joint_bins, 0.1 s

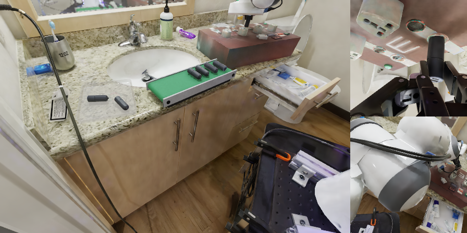R joints -52 32 -3 -95 -61 147 80, 676 408 140, 69 -11 -72, 2 99 -13, 23. Camera -309 314 354, 65 30 -70, 45 -89 4

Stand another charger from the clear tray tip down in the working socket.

128 129 128 128 127 128 129 0
